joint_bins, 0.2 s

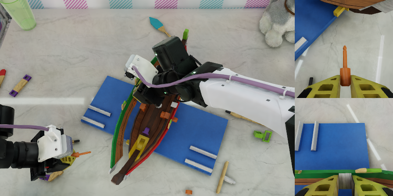R joints 38 111 74 -13 -20 -22, 356 45 101, 26 64 -72, 92 -38 0, 14. L joints 8 62 29 -50 44 81, 174 213 86, 17 -68 -71, -97 -25 0, 11. Camera 12 2 714, 46 3 -89, 1 -100 -2

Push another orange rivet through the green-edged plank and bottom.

127 126 123 130 127 127 0 128 128 128 128 128 128 0
